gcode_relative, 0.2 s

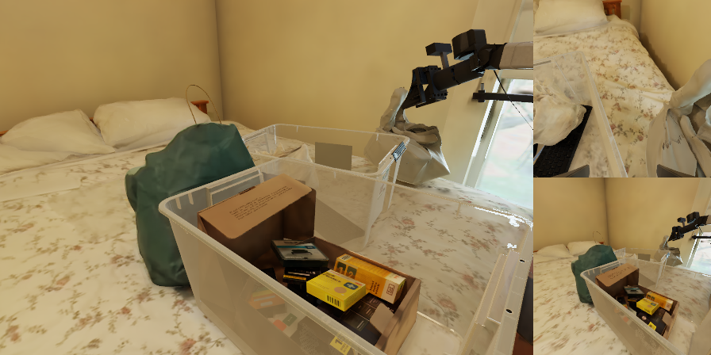R 473 -194 279, 89 -12 -44, -15 -99 -3, 73. Camera 107 766 449, 67 -61 -42, -67 -74 0

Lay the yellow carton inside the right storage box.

G91 G1 X-9.9 Y26.7 Z1.0 A0.8 B2.6 C1.7 S73.7
